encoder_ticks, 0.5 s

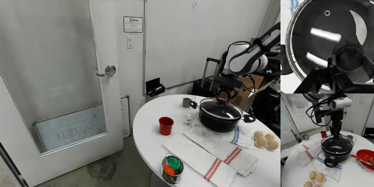R joints -11 47 -1 -102 1 149 66, 626 -143 177, -1 0 -100, 99 17 -1, 45. Camera 329 717 612, 72 -52 -46, -58 -81 1
1918,2586,2036,888,2057,3741,2799,45

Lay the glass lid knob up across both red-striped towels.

1920,2553,2034,856,2057,3747,2802,6
